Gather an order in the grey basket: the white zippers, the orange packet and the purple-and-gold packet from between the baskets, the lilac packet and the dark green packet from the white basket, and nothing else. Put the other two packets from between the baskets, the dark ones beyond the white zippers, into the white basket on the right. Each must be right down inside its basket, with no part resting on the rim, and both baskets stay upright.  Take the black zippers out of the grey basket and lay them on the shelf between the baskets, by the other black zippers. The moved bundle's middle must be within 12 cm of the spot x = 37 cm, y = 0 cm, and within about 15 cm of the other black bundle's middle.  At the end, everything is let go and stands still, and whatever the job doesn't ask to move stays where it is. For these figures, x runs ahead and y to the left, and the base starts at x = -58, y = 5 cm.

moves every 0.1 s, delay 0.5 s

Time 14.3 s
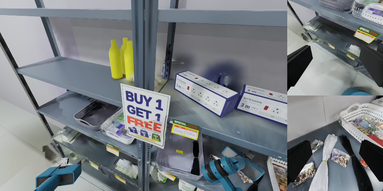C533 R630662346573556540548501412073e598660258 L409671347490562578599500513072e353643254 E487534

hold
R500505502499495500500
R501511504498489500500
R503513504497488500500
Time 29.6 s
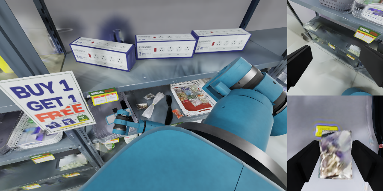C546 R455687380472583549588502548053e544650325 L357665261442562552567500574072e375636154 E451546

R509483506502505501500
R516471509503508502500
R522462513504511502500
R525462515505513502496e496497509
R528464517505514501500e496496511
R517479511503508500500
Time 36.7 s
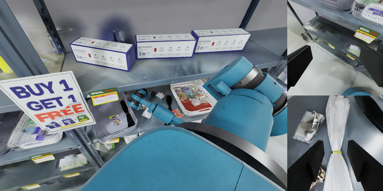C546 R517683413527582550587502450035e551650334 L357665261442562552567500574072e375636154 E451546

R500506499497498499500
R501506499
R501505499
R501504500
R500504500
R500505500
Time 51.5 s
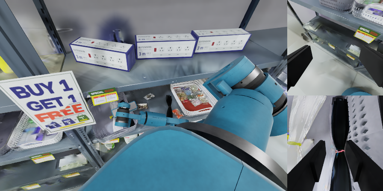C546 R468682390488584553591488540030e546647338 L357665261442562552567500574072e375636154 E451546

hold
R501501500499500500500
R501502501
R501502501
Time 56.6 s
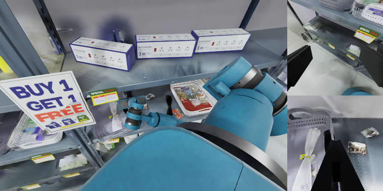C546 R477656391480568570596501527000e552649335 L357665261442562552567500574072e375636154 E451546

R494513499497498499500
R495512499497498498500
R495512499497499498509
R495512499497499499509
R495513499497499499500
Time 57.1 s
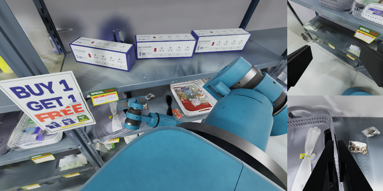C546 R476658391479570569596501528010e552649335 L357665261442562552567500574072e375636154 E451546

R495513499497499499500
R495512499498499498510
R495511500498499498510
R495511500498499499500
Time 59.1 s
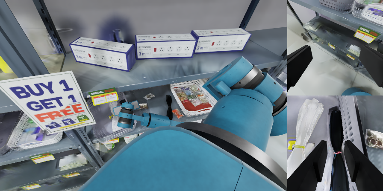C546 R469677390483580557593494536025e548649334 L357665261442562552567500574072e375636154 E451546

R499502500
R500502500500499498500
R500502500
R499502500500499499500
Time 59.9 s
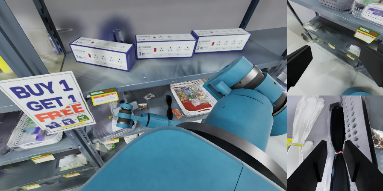C546 R469679390485581556592491537025e547648335 L357665261442562552567500574072e375636154 E451546

R500502500500499498500
hold
hold
hold
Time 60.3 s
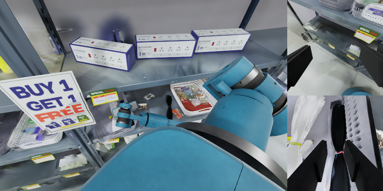C546 R468680390486582555592490539025e546648336 L357665261442562552567500574072e375636154 E451546

hold
hold
R500501500
R500502500
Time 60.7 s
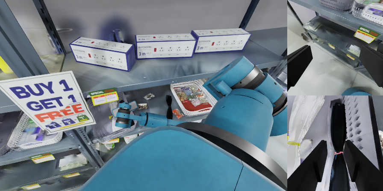C546 R468681390487582555591488540025e546648336 L357665261442562552567500574072e375636154 E451546

R500502500499501500500
R501502500
R501502500499500500500
R501502500499500499500
R501502500
R501502500499500500500
R501503500
R501502500499500499500
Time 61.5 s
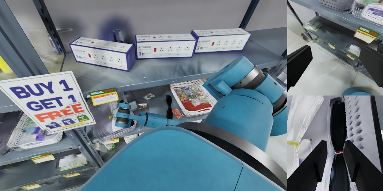C546 R469682390487583554591488539025e546648336 L357665261442562552567500574072e375636154 E451546

R501502500498501499500
R500502500
hold
R501501500
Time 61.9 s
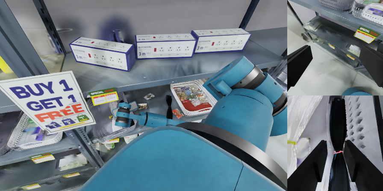C546 R469683390488584553591488539025e546648336 L357665261442562552567500574072e375636154 E451546

R501502500
R501502500499500500500
R501503500
R501502500499500499500
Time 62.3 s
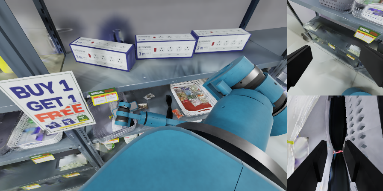C546 R469684390489585552591488539025e546648336 L357665261442562552567500574072e375636154 E451546

R501502500
hold
R500502500499500500500
R500502500498501500500
R501502500
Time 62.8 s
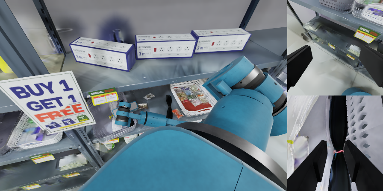C546 R469685390489585551591489539025e546648336 L357665261442562552567500574072e375636154 E451546

hold
R500502500499500499500
R500502500
R500502500499500499500
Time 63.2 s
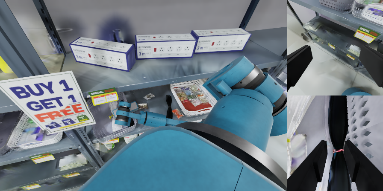C546 R470686390490586549591489539025e545648336 L357665261442562552567500574072e375636154 E451546

hold
R500501500
R500502500499500500500
R500503500
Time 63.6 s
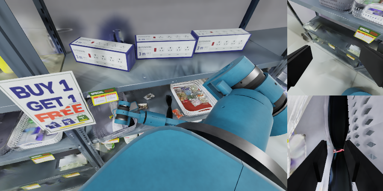C546 R470686390490587549591488539025e545648337 L357665261442562552567500574072e375636154 E451546

R500500500
R500500500
R500500500
hold
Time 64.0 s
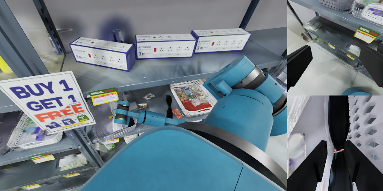C546 R470687390491588547591488539025e544647337 L357665261442562552567500574072e375636154 E451546

R500499499
R499498499
R499498500
R499499500
R498500499
R498500499
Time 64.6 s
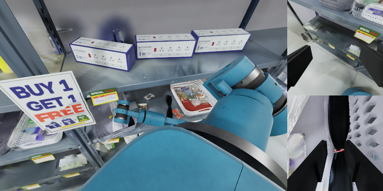C546 R470687390491588547591488539025e544647337 L357665261442562552567500574072e375636154 E451546

R499501499
R499502500
hold
R500501500
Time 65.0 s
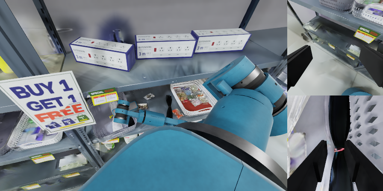C546 R469687390491588547591488539025e544647337 L357665261442562552567500574072e375636154 E451546

R500502500
hold
R500502500
R500500500
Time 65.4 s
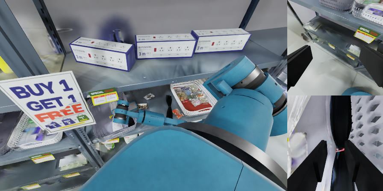C546 R469687390491588547591488539025e543647337 L357665261442562552567500574072e375636154 E451546

R500500500
R500500500
R500499499
R501498499
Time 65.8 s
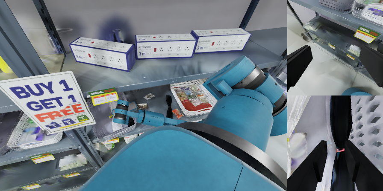C546 R469687390491588547591488539025e543647337 L357665261442562552567500574072e375636154 E451546

R501498500
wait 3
R500501500
R500502500
hold
R500501500
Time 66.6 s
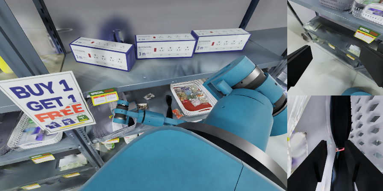C546 R469687390491588547591488539025e543647337 L357665261442562552567500574072e375636154 E451546

R500500500
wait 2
R500499499
R500498499
hold
R501499500501500498493
R502499500502500495493
R501499500502500494500
R501499501503500495500
R501499501503500495500
R502500500502500494500
R501500500501500496500
R500501500
R500502500
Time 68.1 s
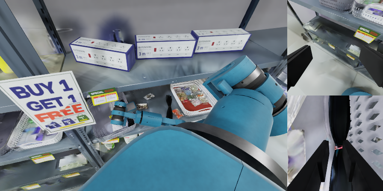C546 R470687389497587550590481539020e540646337 L357665261442562552567500574072e375636154 E451546

R500502501
R500502501
R501501500
R500500500
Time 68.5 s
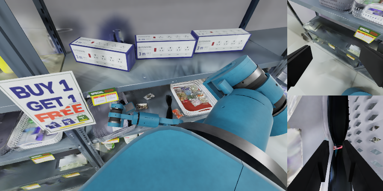C546 R470688389502586551589476538019e538646337 L357665261442562552567500574072e375636154 E451546

R500500500
R501499499
R501498499
hold
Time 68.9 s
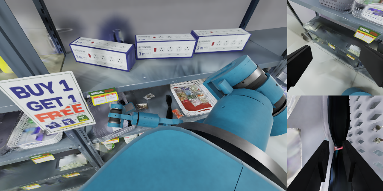C546 R470688390502586551589475538019e538646337 L357665261442562552567500574072e375636154 E451546

hold
hold
R501500500500500500481
R500501500500500500481
R500501500500500500492
R501500501500500500492
R500500500500500500492
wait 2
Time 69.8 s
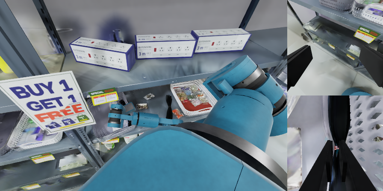C546 R470688389502586551589475538009e538646337 L357665261442562552567500574072e375636154 E451546

hold
R500495500501500501492
R500491500502500503492
R500487499503499505492
R500483499503499506492
R501477499505499507492
R501472499506500509492
R503467499506501511492
R504463500507501512492
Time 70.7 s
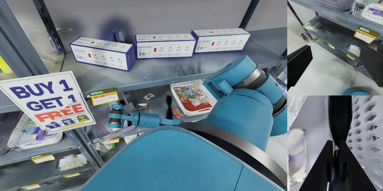C546 R469685389498585553590478538009e540646336 L357665261442562552567500574072e375636154 E451546

R509464501507503511492
R513467502505504510492
R515476503503505507492
R516484504501506504492
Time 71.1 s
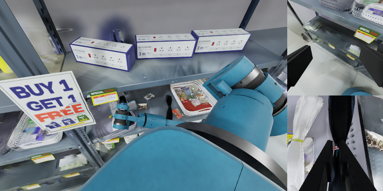C546 R469675389488580559592486537009e544648335 L357665261442562552567500574072e375636154 E451546

R509492502500503502492
R502497501e498501495
Re498501495
hold
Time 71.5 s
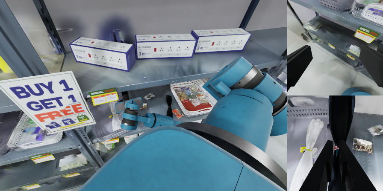C546 R473660389480572567595497532009e550649334 L357665261442562552567500574072e375636154 E451546

hold
hold
R506500501499502500492
R512500503498504500492
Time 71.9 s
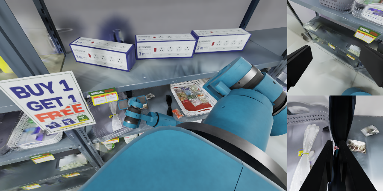C546 R477657390481571568596499528008e551649334 L357665261442562552567500574072e375636154 E451546

R513499504498505500492
R513499504498505500492
R513500504498504500492
R513501504498504500492
R514502504498505500493e501502493
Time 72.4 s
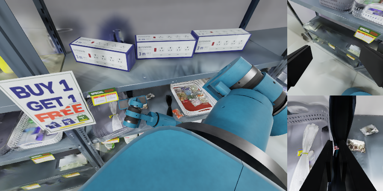C546 R479657391482571568597499526008e551650333 L357665261442562552567500574072e375636154 E451546

R513502503499504500493e501502492
R512504502499504500493
R513504503499504500493
R514504503499504500493
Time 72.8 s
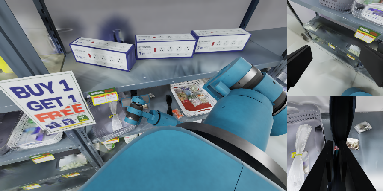C546 R485657392487574566598500519008e551650332 L357665261442562552567500574072e375636154 E451546

R513504503499504500493
R513505503499503500493
R513506503499503500493
R513506503500504500493
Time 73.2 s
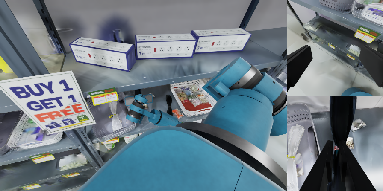C546 R490659394491575566599500514008e552650331 L357665261442562552567500574072e375636154 E451546

R513506503500504500493e506502491
R513507503499503500493e506502490
R512508502499503500493
R512507502500503500493
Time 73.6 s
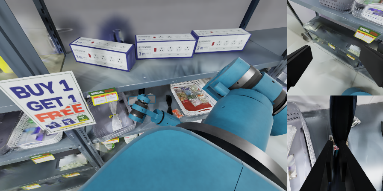C546 R496661395495576565600500508008e555651329 L357665261442562552567500574072e375636154 E451546

R512507502500503500493
R512508502499503500493
R512508502498503500493
R512509502498504499493
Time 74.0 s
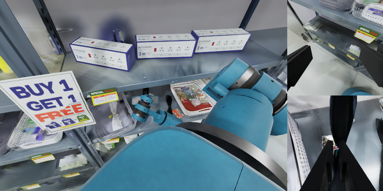C546 R502664396498576565600501503008e559652327 L357665261442562552567500574072e375636154 E451546

R511508502499504500493
R510509502498503500493
R511510502498503500493
R510510502498503500493e502501492
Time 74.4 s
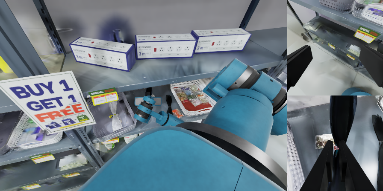C546 R506667397500577564600501498008e562653325 L357665261442562552567500574072e375636154 E451546

R510510502497503500493e500501492
R509511501497504500493
R510511502497504500493
R509511502496503500493
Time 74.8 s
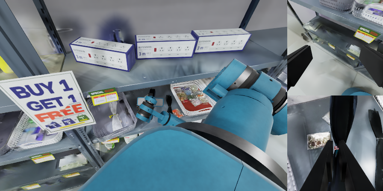C546 R511671398503578562600501493008e564653324 L357665261442562552567500574072e375636154 E451546

R509510502497503500493
R509511502497503501493
R508512501496503501493
R509511501496504500493
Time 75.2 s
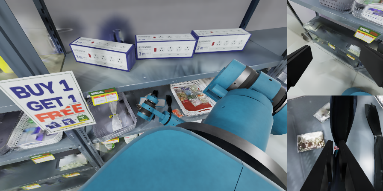C546 R515675399507581559599500488008e565653323 L357665261442562552567500574072e375636154 E451546

R508511502496504501493
R507512502495503501493
R507511501496503501493
R506510501496503501493
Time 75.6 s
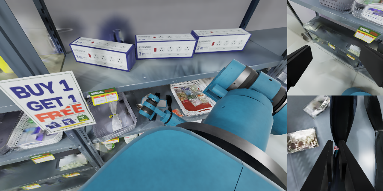C546 R518680399508584553599501484008e566653322 L357665261442562552567500574072e375636154 E451546

R506510501496503500493
R504505501
R501501500500501500518
R500500500500500500518
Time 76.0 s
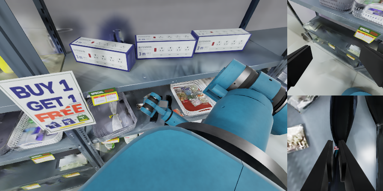C546 R521685400509587548598501479007e566653322 L357665261442562552567500574072e375636154 E451546

R500500500500500500511
hold
hold
hold
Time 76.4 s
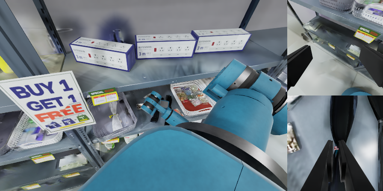C546 R523688400511589544597500476014e566653323 L357665261442562552567500574072e375636153 E451546

R500491504506505499500
R501482508512510498500
R501483506511513497500
R503486505509515497500
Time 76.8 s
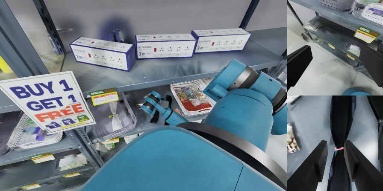C546 R523688400511589544597500476024e565653323 L357665261442562552567500574072e375636154 E451546

R504490503507517498507
R506492501506517498507
R502495501503510499500
hold
hold
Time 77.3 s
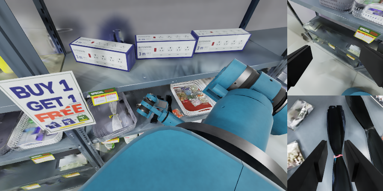C546 R525681403524580555591501458024e560653322 L357665261442562552567500574072e375636153 E451546

hold
hold
R504499500501508499505
R508497500502516499505
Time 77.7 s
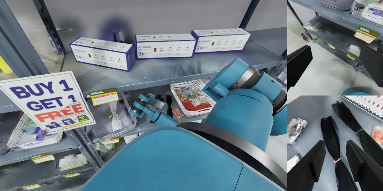C546 R526679404534577554583502445031e554653323 L357665261442562552567500574072e375636154 E451546

R507496499502518499505
R507497499502518499500
R508498499502518500505
R508499499501518500500
R508499498500518500500
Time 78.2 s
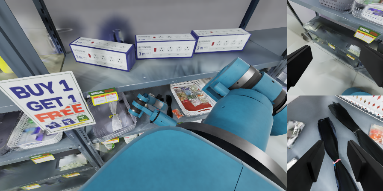C546 R528679403539576552578502438035e552653323 L357665261442562552567500574072e375636153 E451546

R508499498501518501500
R508499498501519500506
R508499498501519500506e488492518
R507499499501518500506e491492518
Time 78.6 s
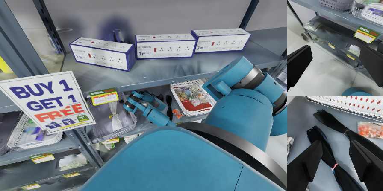C546 R531678403553574541558504419041e543651327 L357665261442562552567500574072e375636153 E451546

R509498500501518500500
R508498499501518500506
R507498498501519499505
R505498498501518499500
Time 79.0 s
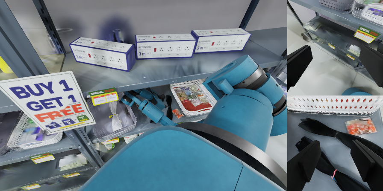C546 R535678401562575524530506405047e535647332 L357665261442562552567500575072e375636153 E451546

R504497498501516500500
R507499497500517501500
R511502497499518501500
R512503498499519501500
